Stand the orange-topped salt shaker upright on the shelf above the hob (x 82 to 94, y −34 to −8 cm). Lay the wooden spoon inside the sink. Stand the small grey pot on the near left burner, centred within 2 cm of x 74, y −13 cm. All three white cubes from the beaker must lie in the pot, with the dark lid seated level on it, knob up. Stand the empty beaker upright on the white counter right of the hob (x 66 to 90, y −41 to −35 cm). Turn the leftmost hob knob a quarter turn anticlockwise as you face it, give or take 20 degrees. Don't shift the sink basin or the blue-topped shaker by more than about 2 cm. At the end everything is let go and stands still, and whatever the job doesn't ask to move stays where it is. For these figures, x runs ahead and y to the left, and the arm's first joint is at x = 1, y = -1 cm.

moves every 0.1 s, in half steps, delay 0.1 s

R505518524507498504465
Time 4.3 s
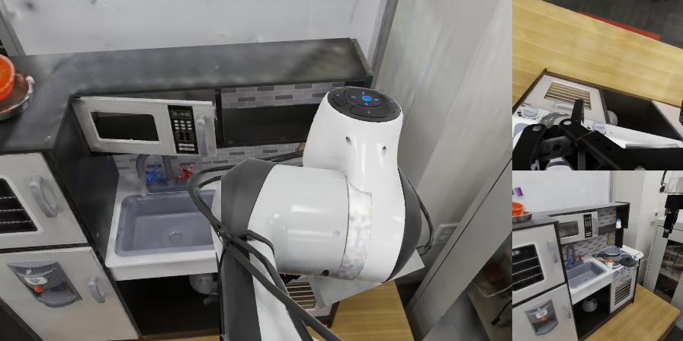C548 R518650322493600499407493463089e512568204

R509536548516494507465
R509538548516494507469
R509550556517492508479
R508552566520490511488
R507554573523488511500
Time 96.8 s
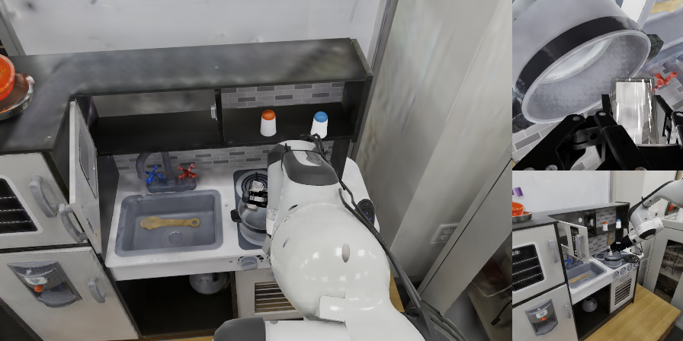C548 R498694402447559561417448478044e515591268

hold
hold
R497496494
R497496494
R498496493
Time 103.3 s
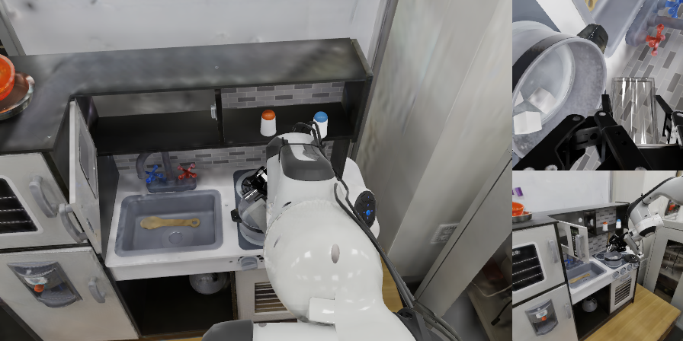C548 R498690403447558562438424518044e513590268

R547496498552460444490
R574492499546478456490
R592488500545486460490
R600490497545488463490
R603492497543490464490
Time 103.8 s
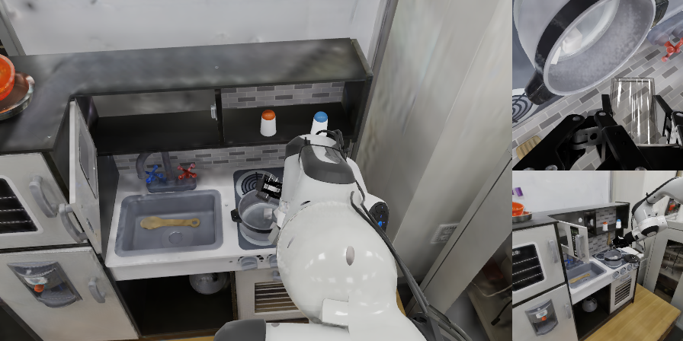C548 R509688404452553570418445485044e516590267

R582496496534492471490
R578502498531490474490
R576506502531490477490
R581512503532490476490
R591522507531490477490
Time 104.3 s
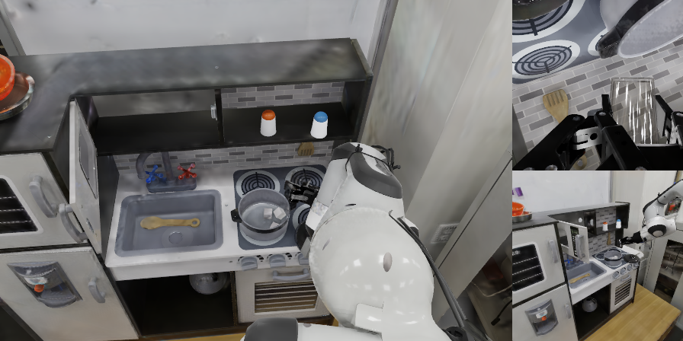C548 R526687404459546579411463475044e521590266

R595532509529490478490
R596536513529490478490
R575530517524492484490
R575530523524494484490
R578532526525494483490
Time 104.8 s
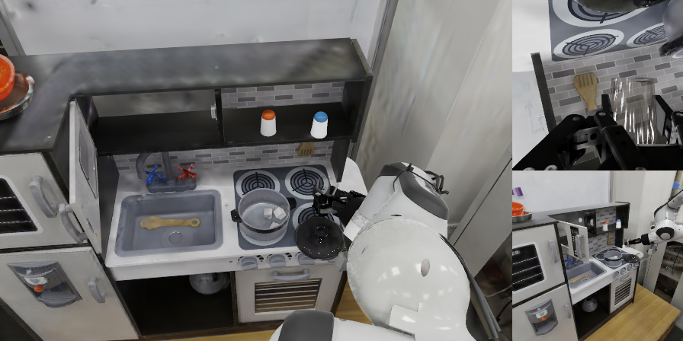C548 R541691403461539583408477467044e527594267

R588534527527494481490
R575532526521494484490
R580538524522494486490
R581540526524494484490
R581542526524494484490
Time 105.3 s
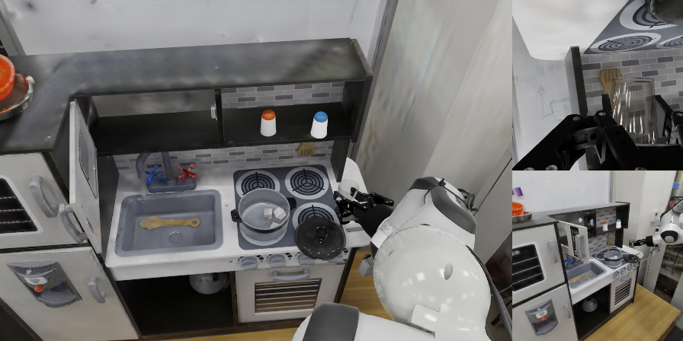C548 R553695405462533586408488464044e532599270

R567538523520494486490
R551544522515496490490
R536546521514496491490
R527548518511496491490
R520540517510496493490
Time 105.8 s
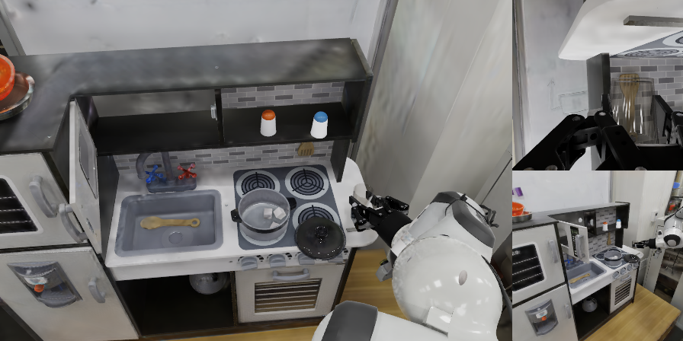C548 R562700406462529588408496462044e537606273

R517538514507498496490
R516534513507498496490
R514532511507498496490
R513532510508498497490
R513532510507498498490
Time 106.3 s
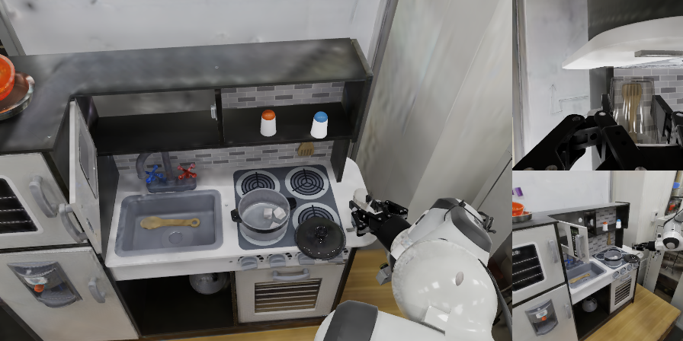C548 R563706407462528588408497462044e539610275

R513532510507498498490
R513530510506498497490
R511522508507498496490
R511516508507498496490
R511512508506498497490
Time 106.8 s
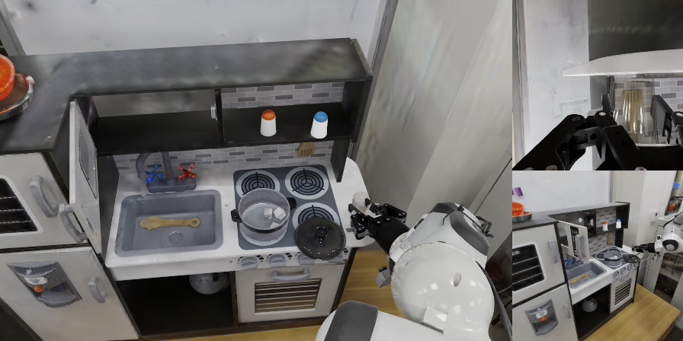C548 R564709407462528588408497462044e539612276

R511512508506498497490
R510512507506498497490
R509512506506498497490
R507510504504498499517
R503506503503500500517
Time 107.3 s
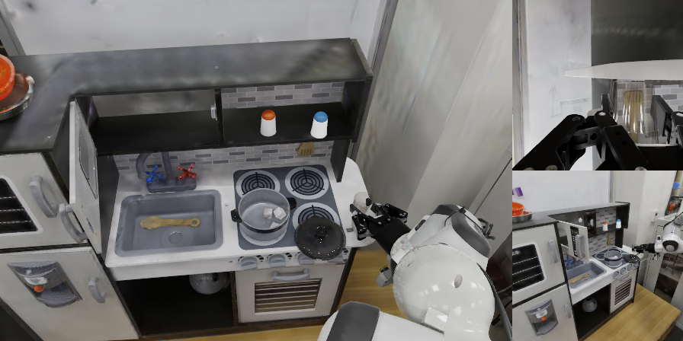C548 R565709408462526589408499461044e540614276

R501506501500500500517
R497504500500500500510
R497498500
R497496500
R499496499
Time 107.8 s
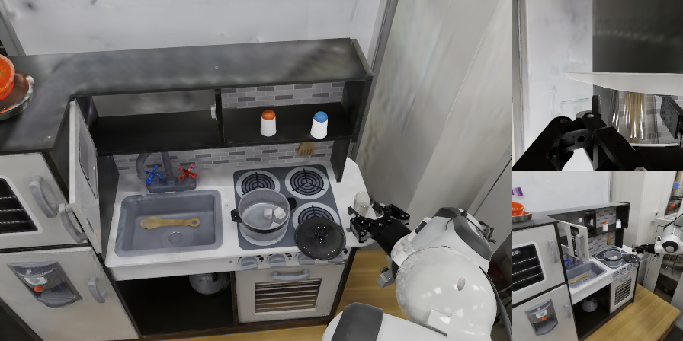C548 R565710408462526589408500461061e541616276

R500496497
hold
hold
hold
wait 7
R499502496
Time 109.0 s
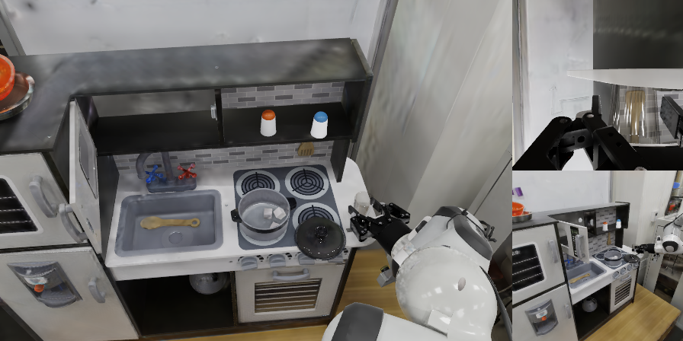C548 R565710408462525589408500461061e541615276

R499502496
R499502496
hold
hold
hold
hold
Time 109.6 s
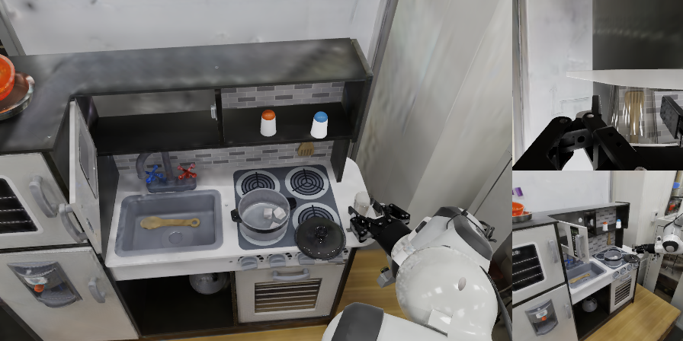C548 R565710408462526589408500461061e541614276

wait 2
R507482482
R516464463
R523448442496498499500
R527438426493496496500
R522446420480490492500
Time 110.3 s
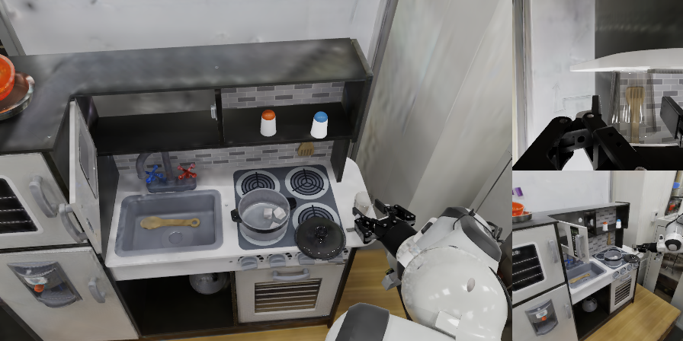C548 R569705403463528589408501461061e541609273

R512458419469486486500
R490468427460482484494
R474474435456484479494
R441478451456484479500
R416480463457486478500
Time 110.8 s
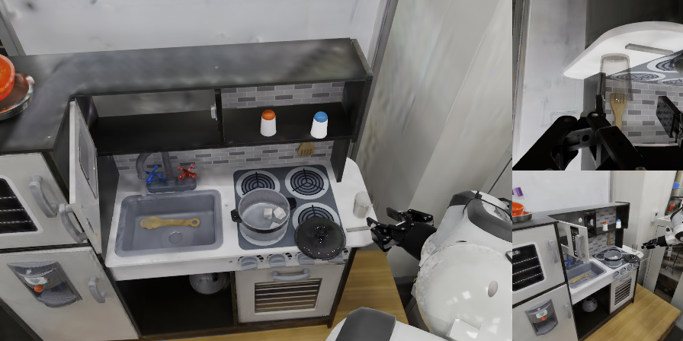C548 R570699391459547578412502452054e537598267

R420484473466488484500
R416486477467490485500
R423488476470490485500
R430488477472492486500
R449490484479494490500
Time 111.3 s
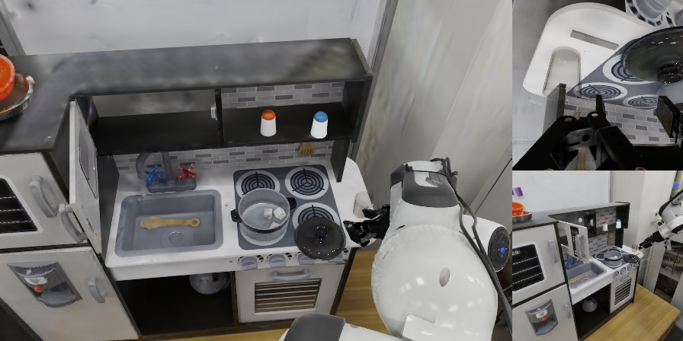C548 R553696386460569561418502443054e525589263

R457490486480496492500
R464494488483498492500
R469496489484498493500
R469496492486498495500
R473496493487498493500
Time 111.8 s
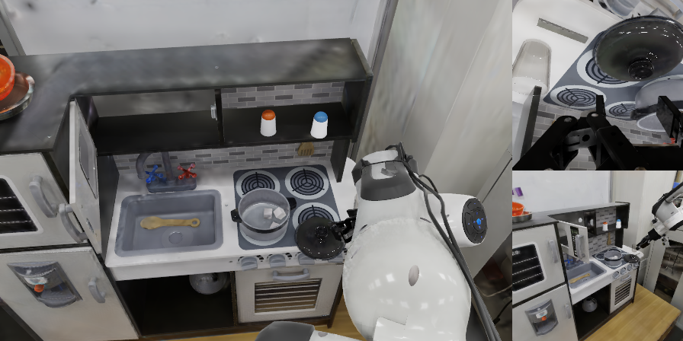C548 R545694384461576553420501440054e520586261

R479496493489500495500
R482496496490500496500
R482496496490500496500
R482496496490500496500
R486496497491500497500
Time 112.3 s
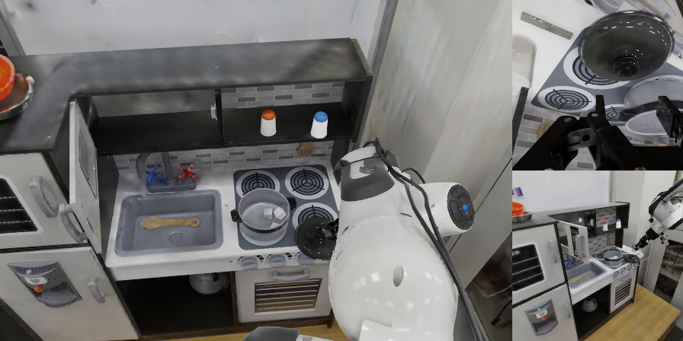C548 R542693383462579549421500439054e518585261

R490498499494500497500
R496500501
hold
hold
hold
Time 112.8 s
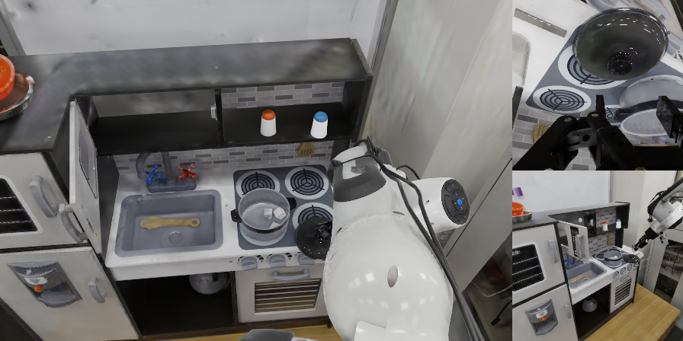C548 R540693383463580547422500438054e517584260

hold
hold
hold
R501500504
R503500503
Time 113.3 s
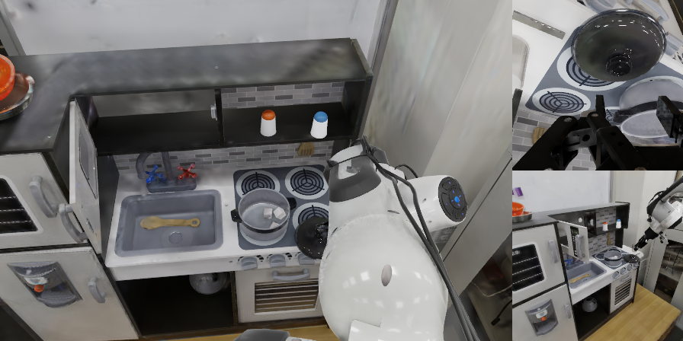C548 R540693382464581546421499438054e516585261

R503500503
R501500504
R501500504
R501500504
R495524514
R489546520
R488552524
R488560527
R489558528
R492550528
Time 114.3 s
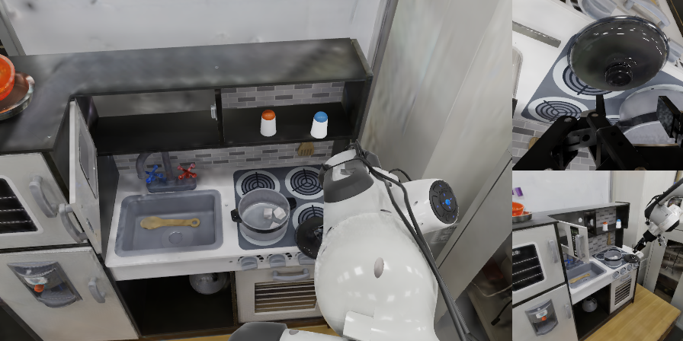C548 R539699383464582545421499439054e516587263

R495544526
R496536524506498503500
R496530521507498501500
R497528520507498501500
R499528518506498500500
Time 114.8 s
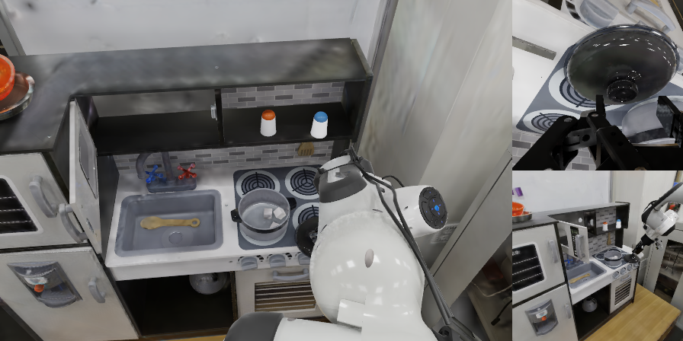C548 R537705385464582545421498439054e517590267

R499528516506498500500
R499524516506498500500
R500520514506498503500
R500514514506498503500
R502510513506498503500
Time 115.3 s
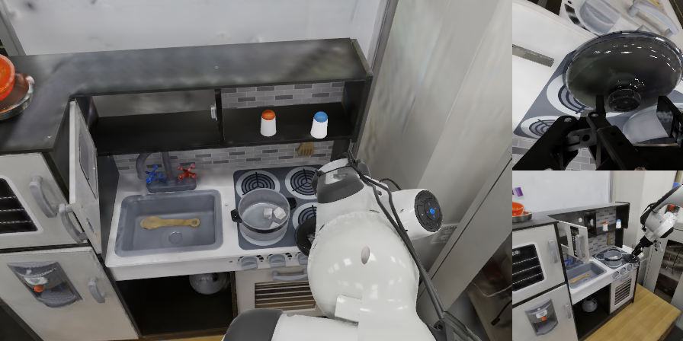C548 R537708386464582544421498439054e517592269

R502508513506498503500
R500508511506498503500
R500508508
R503506506503498500460
R501504504503500500460
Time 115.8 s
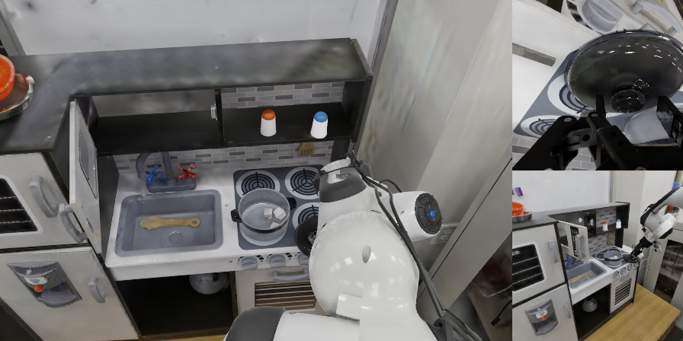C548 R537709387463581546421499438050e517593269

R500500503500500500460
R499498501500500500460
R499498499500500500469
R500498497500500500469
R500498497500500500469
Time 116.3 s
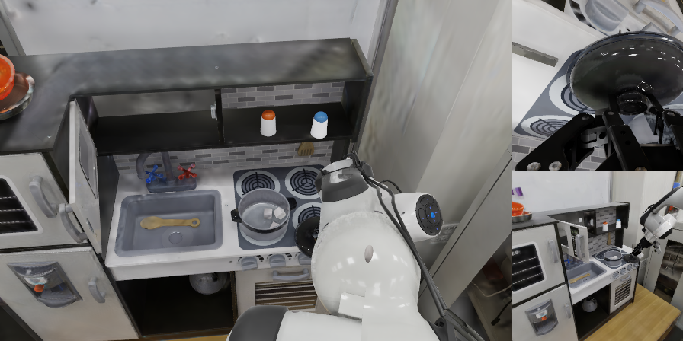C548 R537709388463580546422499438031e518592269

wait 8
R496482490
R494466483
R495432479
R497404472
R490376465
R480358461493500502490
R450390474492500503490
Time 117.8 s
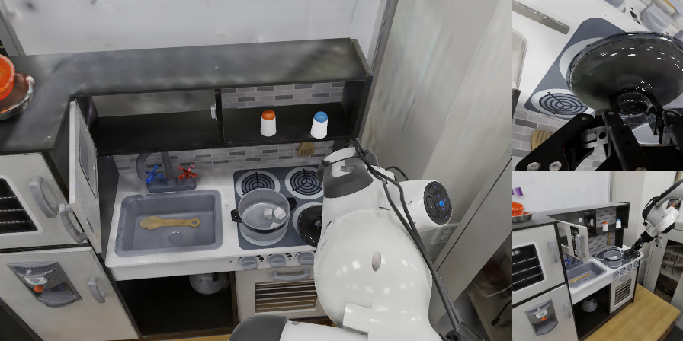C548 R538694388464579549422502438031e516588264

R423430490492500503490
R404472504492502503490
R424500501490502502490
R428510511492502500490
R432512521493504499490
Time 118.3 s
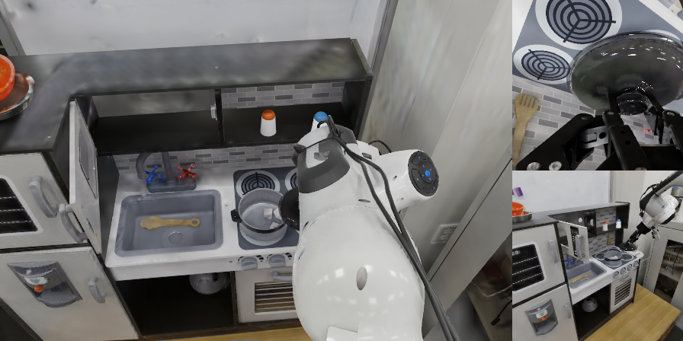C548 R524684390461579548423500437031e512583259

R425512531494504497490
R441512529494504497490
R441516535494504497490
R447516538494504497490
R450518540494504497490
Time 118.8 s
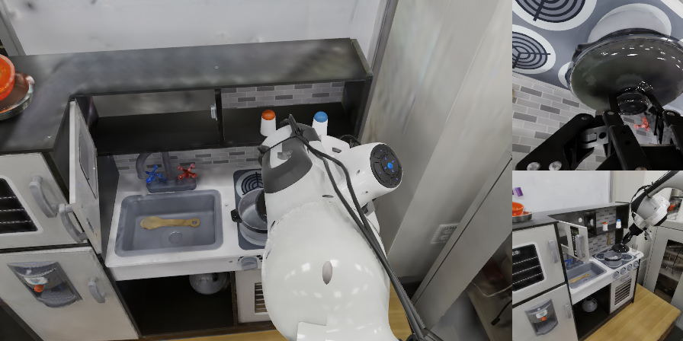C548 R513684393461579547423500437031e509584260

R454518539496504499490
R465516533
R478522526
R488526521497504497490
R493530518497504497490
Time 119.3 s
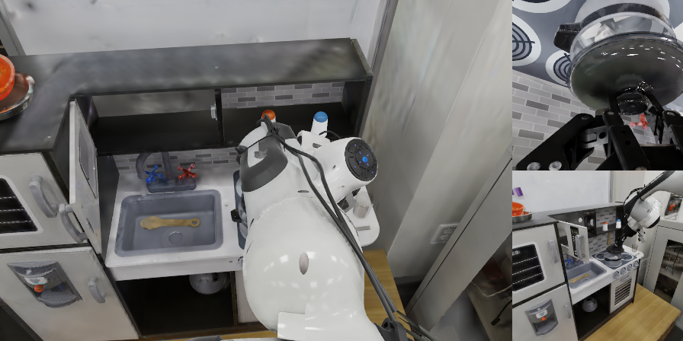C548 R505686397461580547423499437031e507586263

R492530517
R492528517
R492526517
R490526519
R492520517
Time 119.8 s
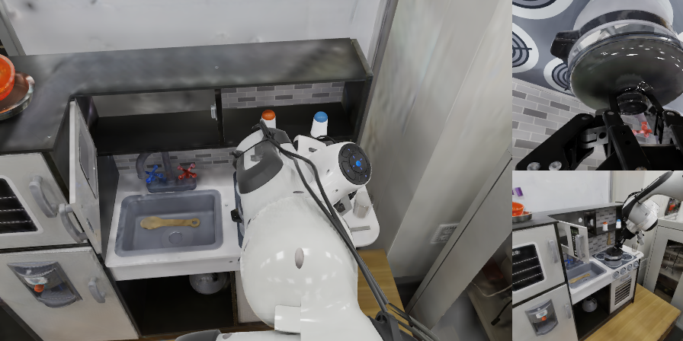C548 R505690398462580546422500437031e506587265

R493514516
R495510514
R495506514
R495506511
R497504509
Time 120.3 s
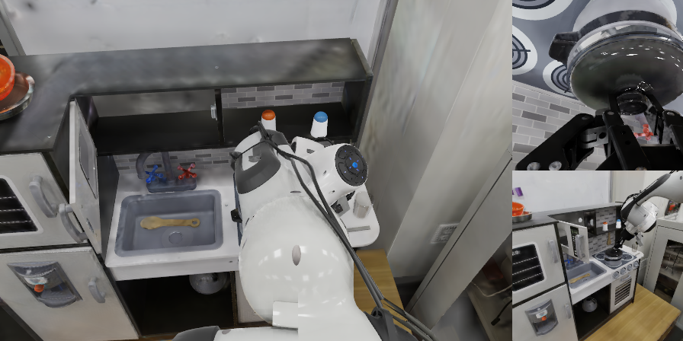C548 R504692399462580546422500437031e506589267

R499504504
hold
hold
hold
hold
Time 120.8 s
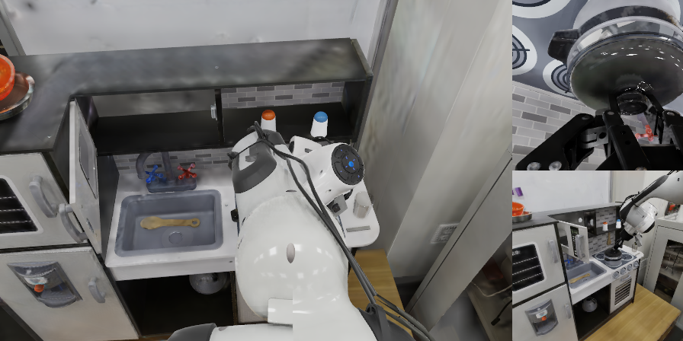C548 R504692400463580546421500438031e506590267

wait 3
R499504499
R499510499
R499514499
R499518499
R499522501
R499520501
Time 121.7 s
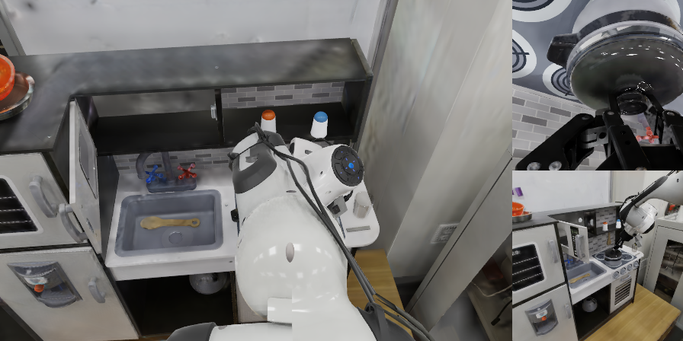C548 R503694400463581546421499438031e506590268

R500514503
R499508504
R499504504
R499502504
R499502504
R499502504
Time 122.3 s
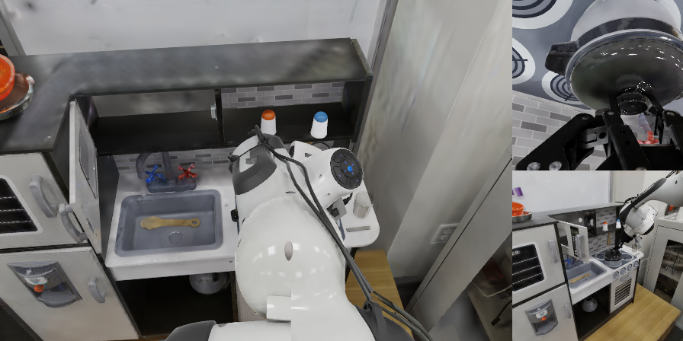C548 R504695400463581546421498439031e505591269

hold
hold
hold
hold
hold
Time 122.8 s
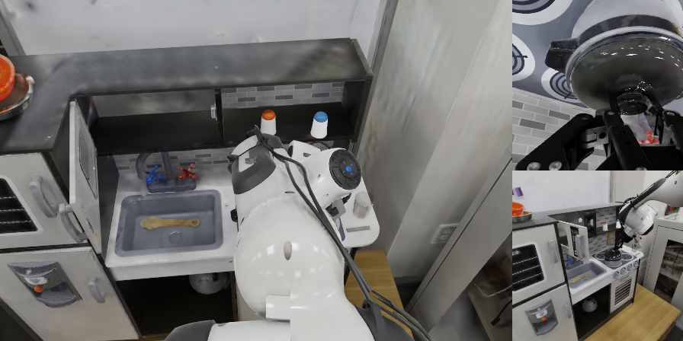C548 R503695400463581546422500438031e505591269

hold
hold
hold
hold
hold
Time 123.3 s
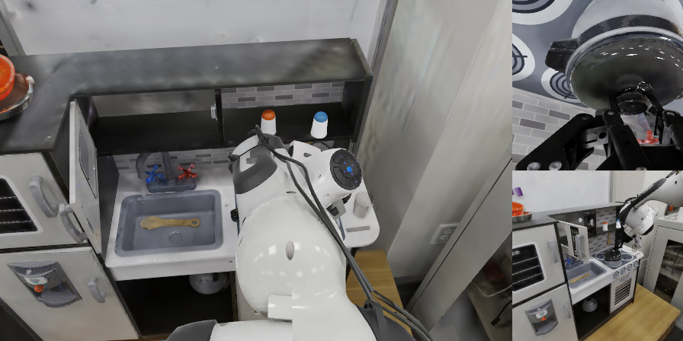C548 R503696400463580546422499438031e506591269

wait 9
R501502499499500499521
R501502499500500500521
R501502499500500500521
R499500499500500500513
R499498499
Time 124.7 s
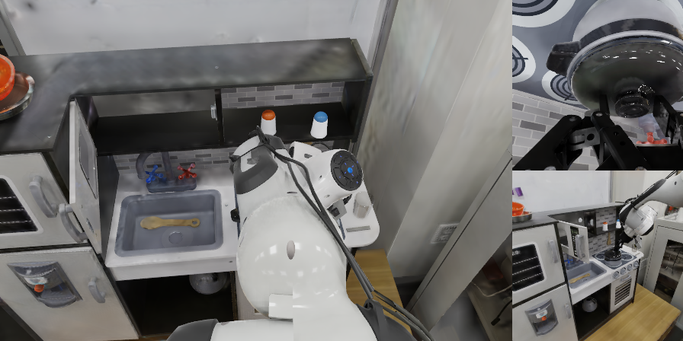C548 R504696400463581546422500438050e506591269

R497496500
R496496499
R496496499
R496496499
R496496499
R496496499
R496496499
R497496500
R499496499
R499496499
R500496500
R500496500
R500496500
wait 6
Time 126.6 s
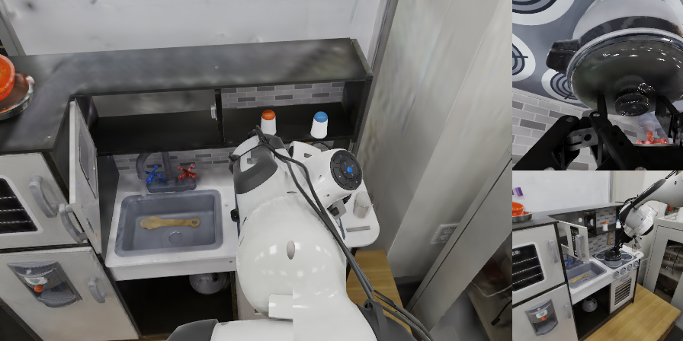C548 R503696401463580546422500438052e506591268

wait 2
R505466486
R510430473
R489396451499504499500
R464378426494506497500
R434376405491508497500
R415380395491510497500
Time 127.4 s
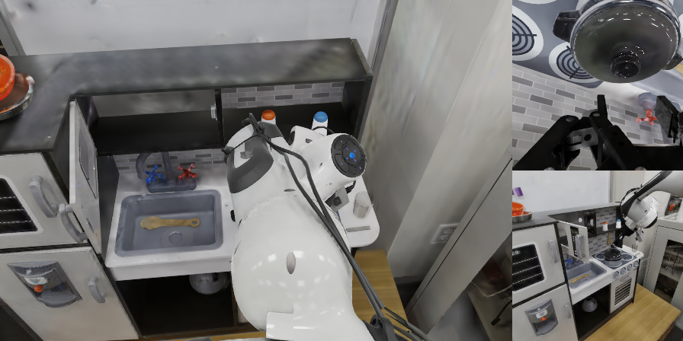C548 R501679397465580549419501441052e504583259

R414386391491512494500
R418392392493512493500
R424394395494514494500
R426396398494514494500
R429396401494514494500
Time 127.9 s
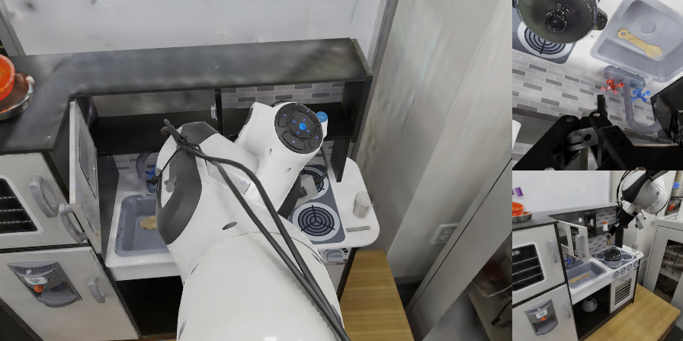C548 R482656382470582548415500447052e502572239

R429396403496514493500
R427396403494514494500
R424398403494514494500
R417404405493514496500
R411412408493514493500
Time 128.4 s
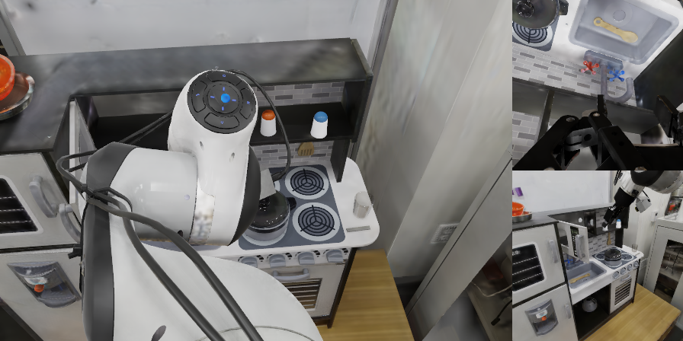C548 R468636370476583550411501455052e503568222

R415434421493512493500
R421452435493510493500
R429464450493508493500
R453478468494506492500
R449482475494506492500
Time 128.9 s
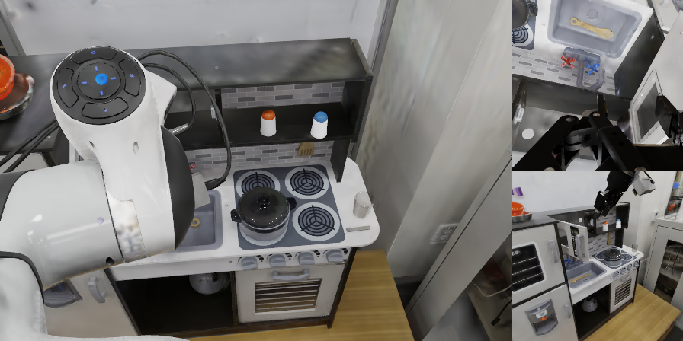C548 R450623356480584550408501460052e504567212

R442486477496506493500
R428484474496508493500
R439488480496506493500
R435492481494506492500
R433496485494506492500
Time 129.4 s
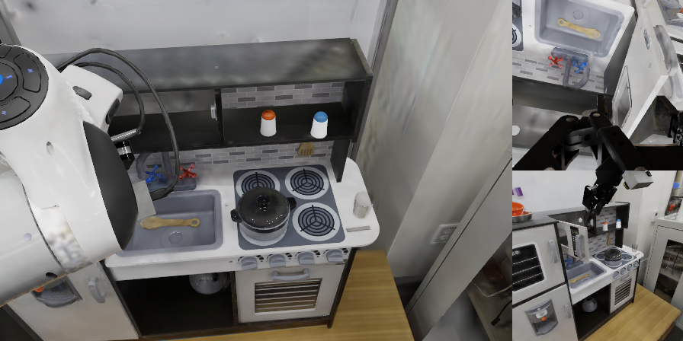C548 R437619350482585550407502463052e502567211

R422498486496506490500
R433502494496504493500
R429504495496504493500
R426504495496506493500
R418502493494506492500
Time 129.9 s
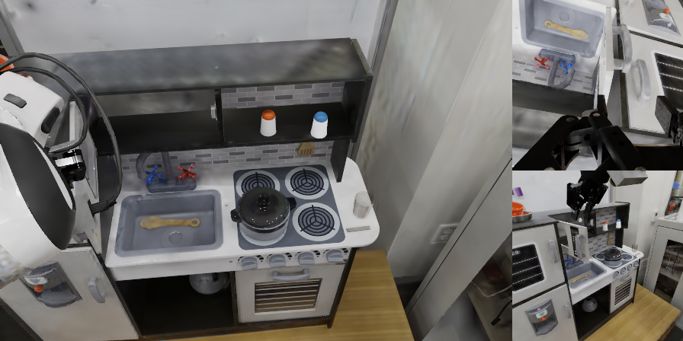C548 R423618344485585550406503466052e499567213

R431502497496506493500
R444522518496506496500
R455544537496508499500
R474566558493508502500
R483578572496508504500
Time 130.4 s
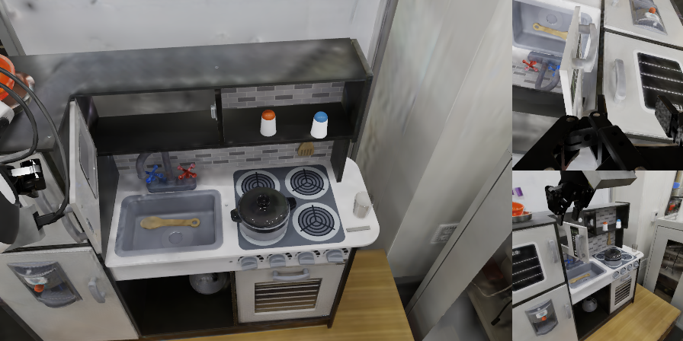C548 R412621343487586549405503469052e496568217

R514568578497504506500
R545554577
R574532567500498503500
R591518552500492500500
R580510536500490500500
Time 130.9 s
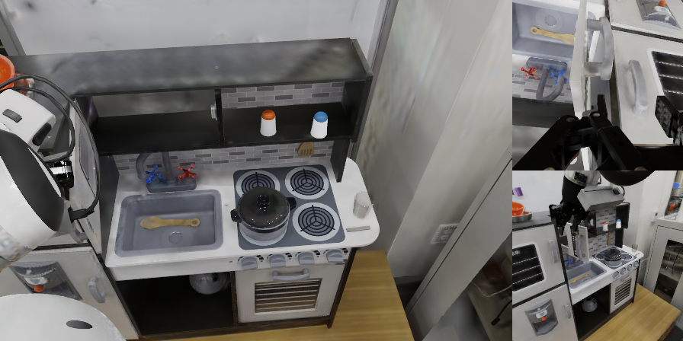C548 R418631355485587547404499472052e495569225

R584506531501488499500
R584504529500486497500
R575504523500486497500
R580506533500484497500
R581506540501484499500
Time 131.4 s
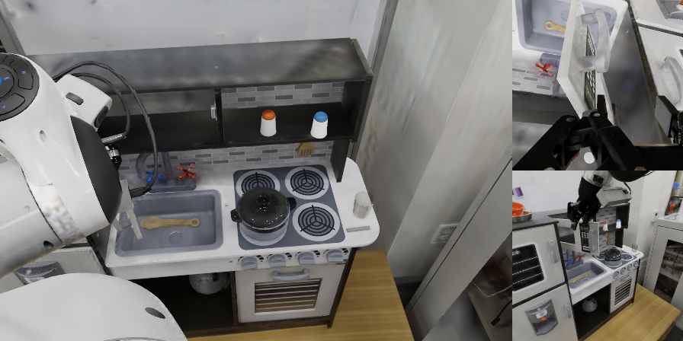C548 R432631361482587546406498467052e497568225

R570508537501484499500
R570508549503484497500
R567510557501484496500
R556512554500486497500
R553510571500484497500
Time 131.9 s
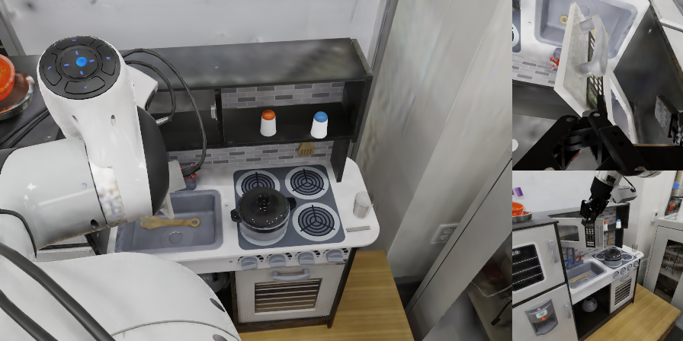C548 R444631367480587546408499461052e499569227

R551510583500482497500
R542508580499484499500
R542510589499484499500
R539510591497482497500
R532510584497484497500
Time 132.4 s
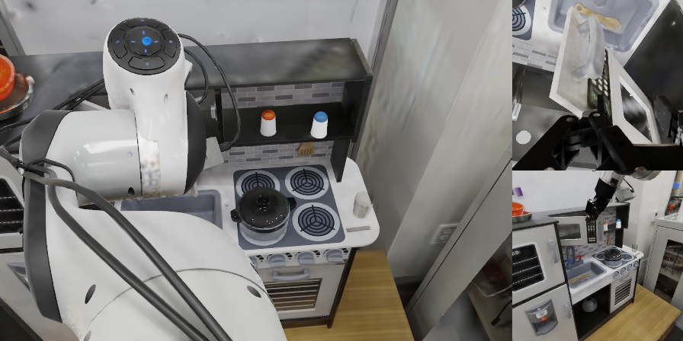C548 R454631380476586546411499455052e499571234

R527510582496484499500
R519510575496486499500
R516508566496486499500
R515508559497488497500
R513508552497488497500
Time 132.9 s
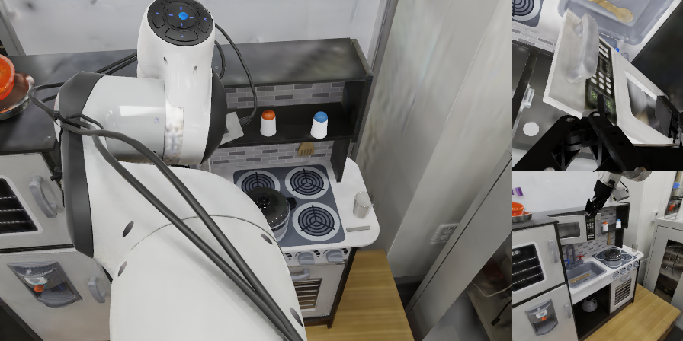C548 R458631390474586544413500450052e498574244

R509510539496490499500
R508510535496490499500
R508510532496490499500
R510510532496490499500
R510510532496490499500
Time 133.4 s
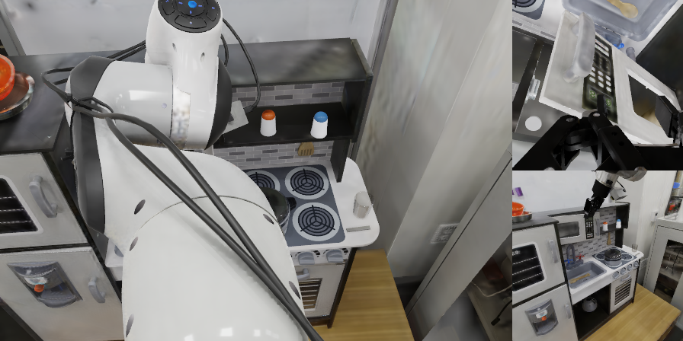C548 R458631395473586544415500448052e498576249

R510510532496492499500
R509510528496492499500
R507512521496492499500
R506512517496494499500
R506512514497494500500
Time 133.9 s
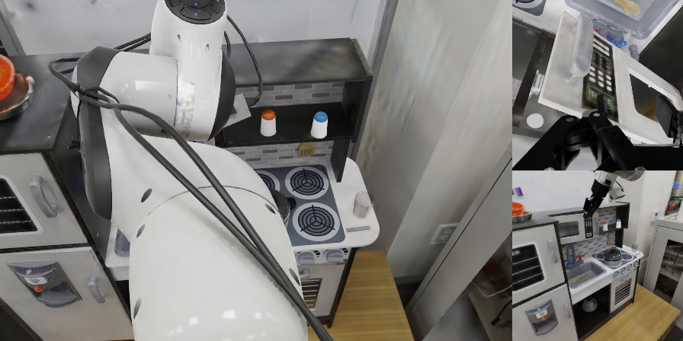C548 R459631397473586543415500447052e498578251

R507510513497494500500
R507510510497494497500
R507510510497494497500
R503508508
R500504506
